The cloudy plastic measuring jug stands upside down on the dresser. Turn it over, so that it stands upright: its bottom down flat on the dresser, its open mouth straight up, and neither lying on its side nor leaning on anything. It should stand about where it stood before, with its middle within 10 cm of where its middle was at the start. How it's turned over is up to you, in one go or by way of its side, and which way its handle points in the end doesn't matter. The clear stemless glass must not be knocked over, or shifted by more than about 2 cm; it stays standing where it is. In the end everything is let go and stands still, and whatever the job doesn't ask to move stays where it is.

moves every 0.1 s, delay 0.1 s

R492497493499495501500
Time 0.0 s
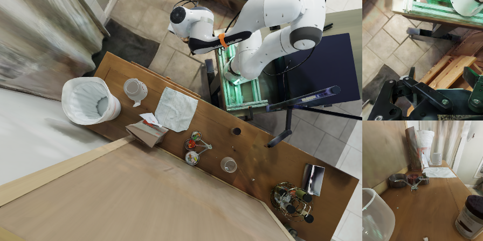C589 R515800359521598502531496405087e613693344

R484495485497490502500
R473492476496485503500
R465490470495482504500
R464490471495482503500
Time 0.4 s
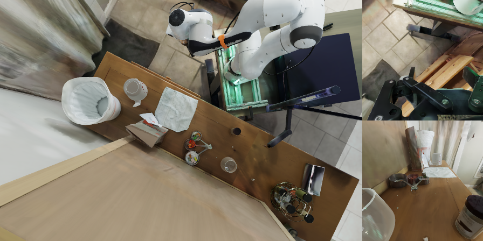C589 R512798355518598502540494408087e612692345

R463491470494482503500
R461492470494481503500
R461493470494481503500
R460493469495481503500
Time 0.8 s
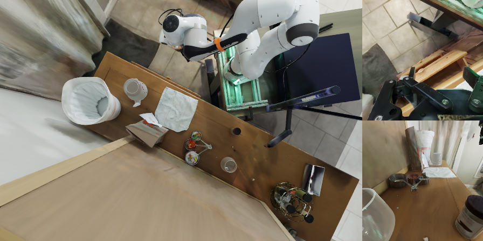C589 R502796345515599500556492417087e606691347

R460494467495481503500
R459494466495481503500
R458495465495481503500
R458496465495481502500
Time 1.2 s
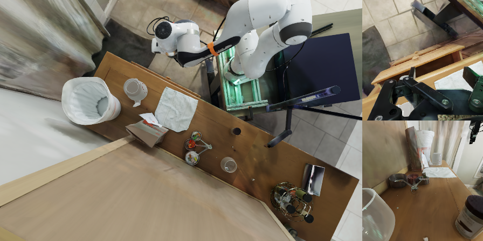C589 R492794335511599498570490430087e598689347

R458496465495481502500
R467498475496486502500
R467499475496486502500
R466499473495485502500
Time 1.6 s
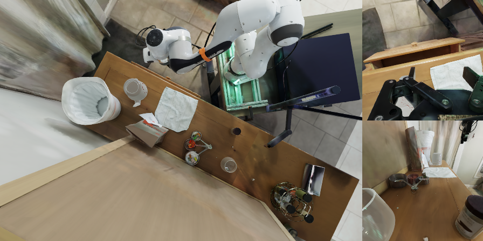C589 R482793325510599495582489444087e588688345

R462499468494483503500
R469499474496487502500
R468501473496487502500
R466502471496485503500
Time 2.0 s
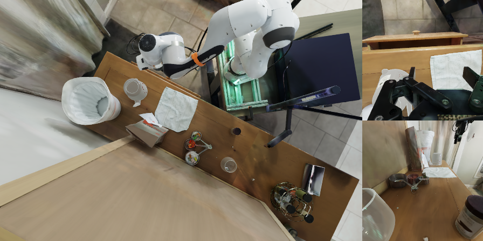C589 R475792318509599492589489455087e581688343

R462502466495483504500
R470502474496487503500
R469504472496486502500
R467505470495484503500
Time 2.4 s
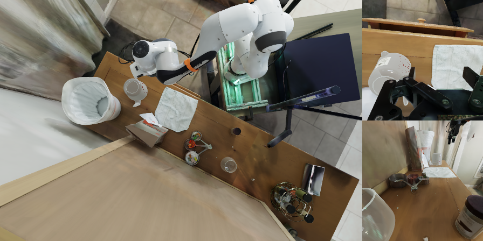C589 R467793309507599490594490468087e574689339

R463506466494482503500
R461508463494481504500
R460511462494481504500
R461512464495481504500
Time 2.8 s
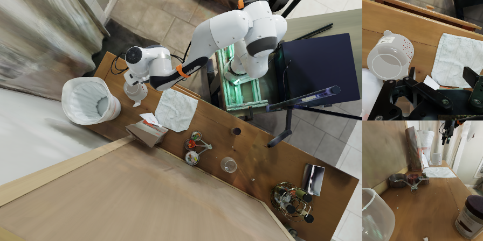C589 R459794300506599486598492484087e566690335

R461514464495480504500
R463515465495481504500
R466514467495482503500
R473511475496487502500
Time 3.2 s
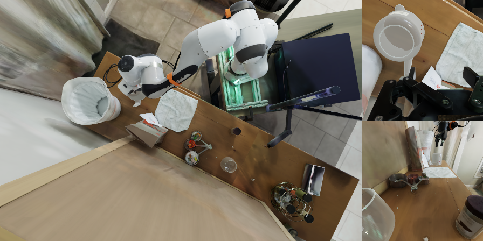C589 R450798290506598483600495503087e557694330

R477510479496488502500
R480509482496489502500
R483508483496490503500
R484508485496491502500
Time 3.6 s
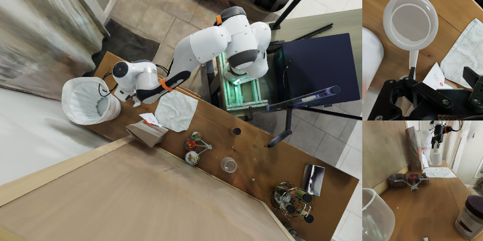C589 R445801284507598481599496515087e551697327

R486507487496493502500
R487506489497494502500
R488505490497494502500
R489505490497494502500
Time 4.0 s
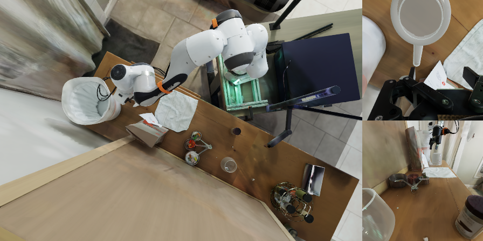C589 R443803281507598479598497521087e548699325

R489505490497494502500
R490504492497496502500
R492503495497497501500
R493501497497498501500
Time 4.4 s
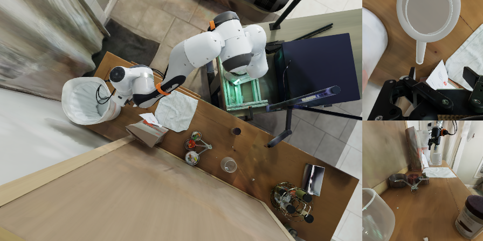C589 R441805279507597479597499525087e546700324

R494500498
R495500498
R496500497
R496500498
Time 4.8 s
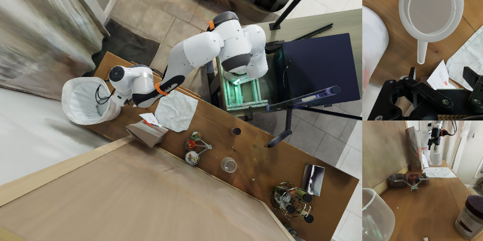C589 R440805278507597478597499526087e545700324

R497501498
R498501499
hold
hold
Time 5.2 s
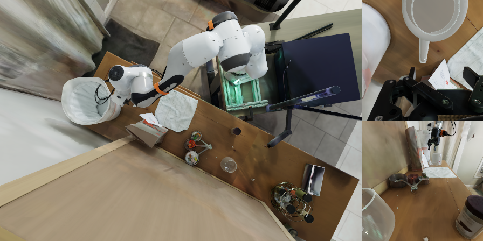C589 R440805278507597476596500527087e545701324

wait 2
R500514500500501503500
R499526499500502505500
R501530499500502505500
R505533499501502503500
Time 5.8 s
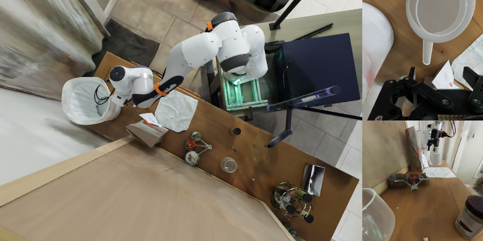C589 R438808277503597476597503526087e544701324

R507529498
R507524498
R507519497
R507515498
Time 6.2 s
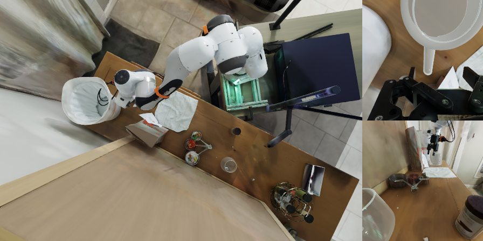C589 R438817277501597476597505524087e542703322

R507511498
R507510499
R507510499
R507510499
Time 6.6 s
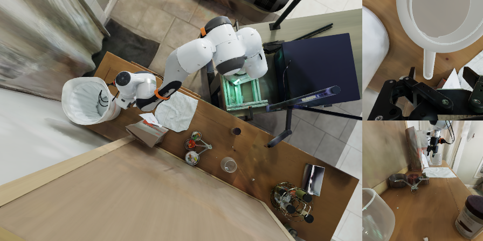C589 R438820276501597476597505524087e540704322

R507511499
R507509499
R507506500
R507504500
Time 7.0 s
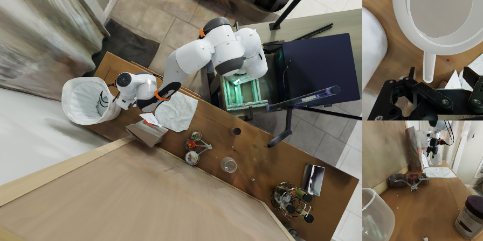C589 R438823275501597476597505524087e540705321

R507502500
R507501501
R506500501
R505499501
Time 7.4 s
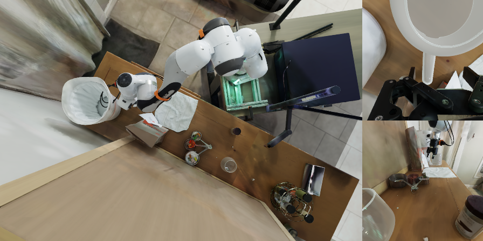C589 R438824275501597477597505524087e539705321

R504497501
R503496501
R502496502
R502497502
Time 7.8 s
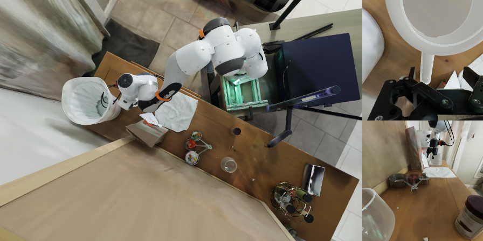C589 R439824275501597477597505524087e540704321

R501498502
hold
hold
hold
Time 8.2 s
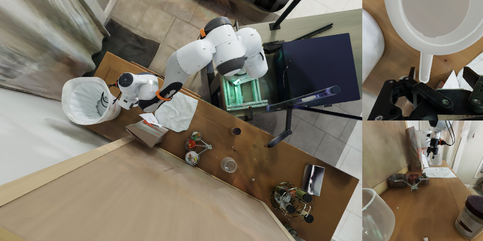C589 R440823275500597477597505524087e541704321

hold
R499501500500500500460
R499501500500500500460
R499501500500500500460
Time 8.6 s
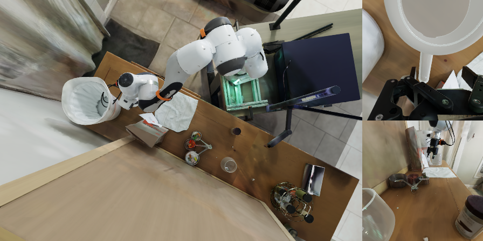C589 R440823275500597477597505524079e541704321

R499501500500500500460
R499501500500500500460
R499501500500500500460
R500501500500500500460
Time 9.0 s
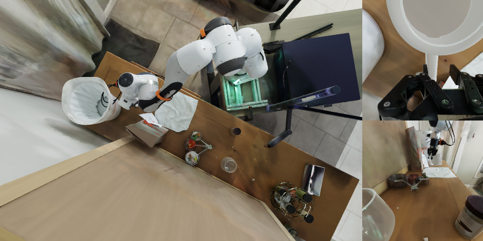C589 R440823275500597477597505524040e541704321

R500501500500500500465
R500501500500500500475
R500501500500500500480
R500501500500500500480
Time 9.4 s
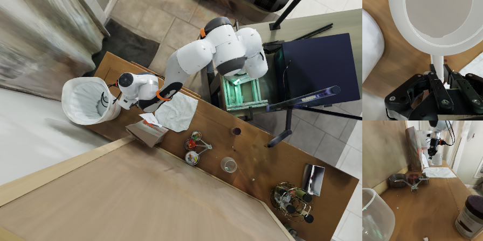C589 R440823275500597477597505524020e541704321

R500501500500500500480
R500501500
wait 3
R499491500496500499490
R498482500492501499490
R498467503484502498490
R498453506478502498490
R500444510474502497490
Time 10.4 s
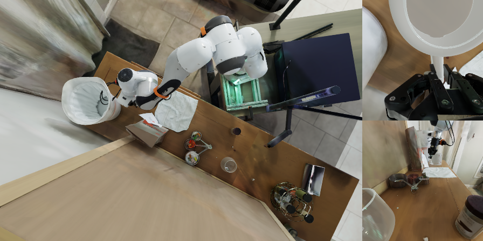C589 R438820275500595468597507522020e541703323

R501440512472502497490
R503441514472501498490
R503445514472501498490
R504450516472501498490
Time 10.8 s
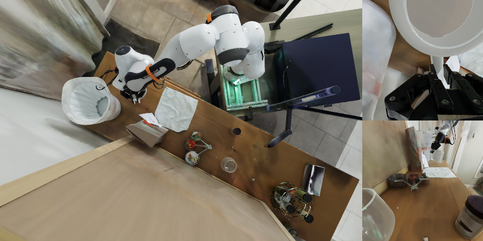C589 R437806280500582443598510515020e544700331

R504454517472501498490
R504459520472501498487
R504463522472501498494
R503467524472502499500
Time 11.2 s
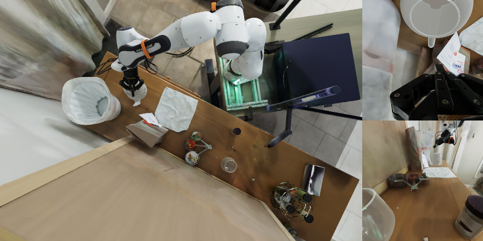C589 R436795287499563422599511508001e545699337

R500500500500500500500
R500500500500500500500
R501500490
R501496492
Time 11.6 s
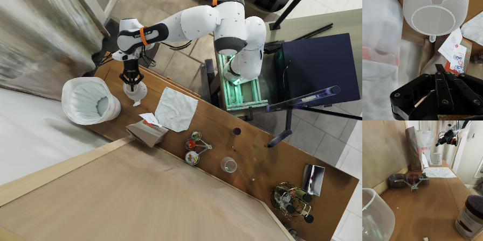C589 R436792291497554416599513505001e544699340

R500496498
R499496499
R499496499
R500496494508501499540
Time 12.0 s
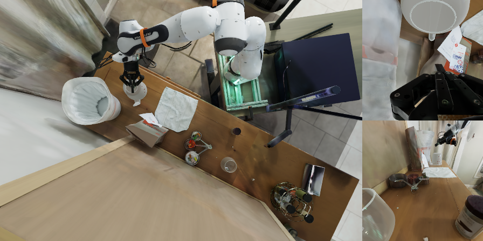C589 R436792290498554416599513505001e545699339

R500497489516501500540
R501500484523501500540
R503500480526501500540
R504504481527501501532
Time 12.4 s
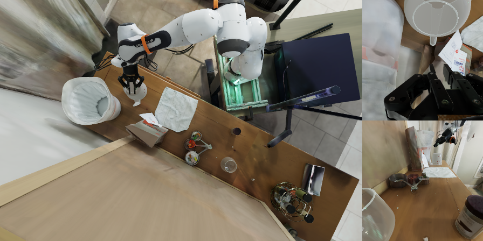C589 R435793288496566425599513506027e546698337

R504509485527502501523
R504517489527502501514
R503522492526502500505
R502528493526502500500
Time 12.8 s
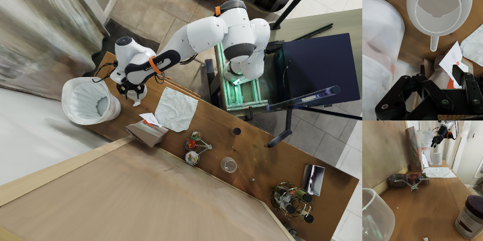C589 R435796282494584445599513510054e549697332

R499531493526503501500
R496538492523503501500
R494542492519503501500
R493535495513502500500
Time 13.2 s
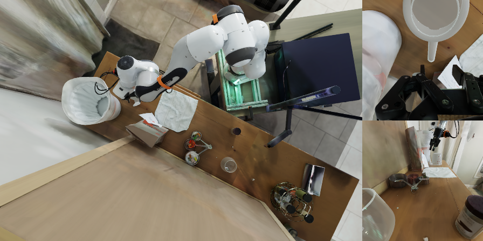C589 R437805279492594467599512512054e548698328

R492532499508502500500
R491526500505502500500
R490522501503502500500
R491520499503502500500
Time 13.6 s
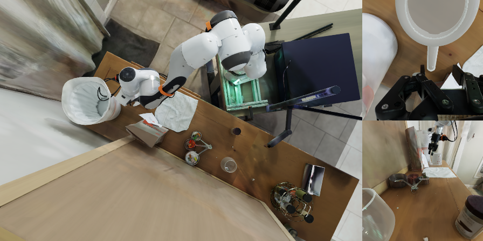C589 R436814277492596474599511512054e545700325

R492517498
R492513497
R492511497
R492510497
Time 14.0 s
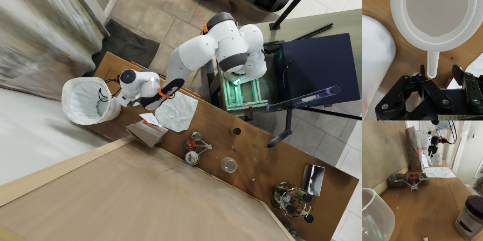C589 R436819277492596475599511512054e542702324

R492511497
R491512497
R492510497
R492507497
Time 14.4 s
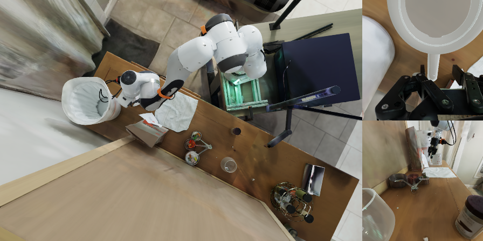C589 R436822276492597475599511512054e541703323

R492504498
R492502498
R492502498
R493502498
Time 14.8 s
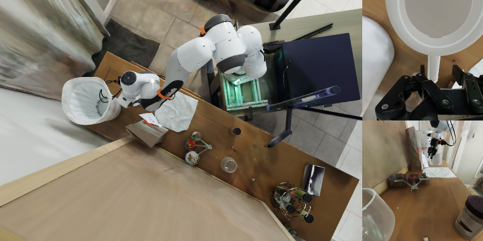C589 R436822276492597475599511512054e541703323

R494502498
R496502499
R497502500
hold
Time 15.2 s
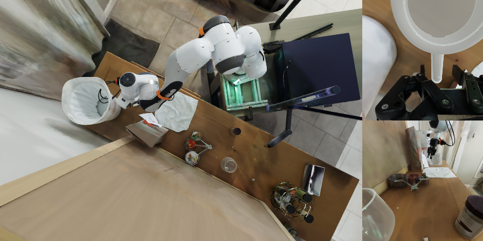C589 R434823275491597476599511511054e540704323

hold
R501499502
R502499501
R503499501
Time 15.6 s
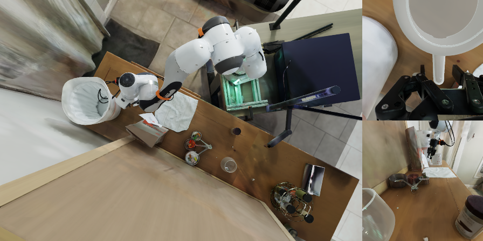C589 R433823276491597477599512511054e539705322

R503499500
R503499500
R503499500
R502499501
R502499501
R502499501
R502499501
R502499501
R502498501500500500460
R502498500500500500460
R502498500500500500460
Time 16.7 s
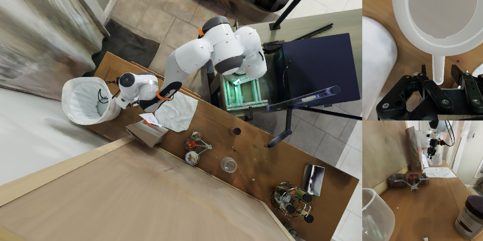C589 R433823276492597477599511511041e539705322

R502498500500500500460
R502498500500500500469
R502499500500500500479
R501499500500500500480
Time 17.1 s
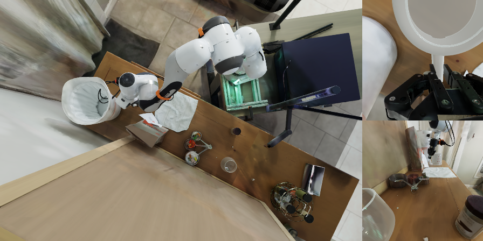C589 R434823276492597477599511511021e539704323

R501500500500500500480
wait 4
R506500503500496500490
R512500506500491500490
R521500512499484500490
R529500517499478500490
R533501520498474500490
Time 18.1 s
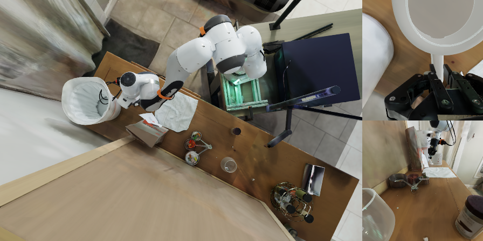C589 R438822278494597477597511522020e542703324

R534501521498473500490
R533500520497472500490
R532500519497472500490
R529500519497472500490
